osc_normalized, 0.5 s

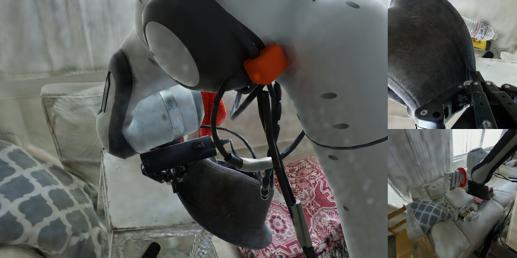R 492 100 388, -4 -11 -99, 12 99 -11, 4. Camera -204 349 1153, 71 -30 -63, -39 -92 0

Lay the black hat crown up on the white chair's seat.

[0.117, 0.305, -0.049, -0.167, -0.042, 0.062, 1.00]
